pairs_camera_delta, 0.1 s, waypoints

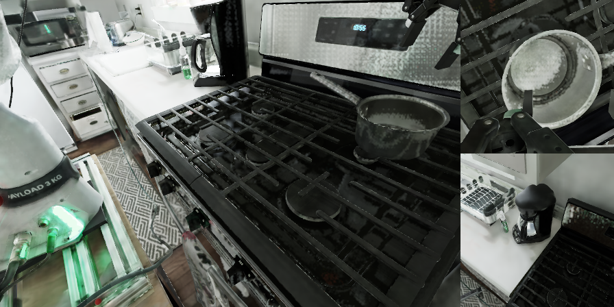R 301 -157 348, 4 62 78, -27 -74 61, 67. Camera 361, -12 -79 -61

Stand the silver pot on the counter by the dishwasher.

position x=+24 y=-5 z=-4 rotation rx=+0.8 ry=-0.3 rz=+0.0 grip=-1
